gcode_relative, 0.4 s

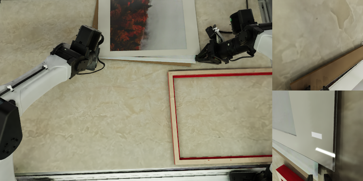R 448 -245 20, 3 64 -77, -5 -77 -64, 15. L 490 167 22, 53 -1 -85, 82 -26 52, 15. Camera 141 9 758, 25 -1 -97, -4 -100 0

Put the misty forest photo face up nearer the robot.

T1 G91 G1 X-0.1 Y0.9 Z1.1 A0.0 B0.0 C0.0 S14.0
T2 G91 G1 X0.0 Y0.0 Z0.0 A0.0 B0.0 C0.0 S15.9
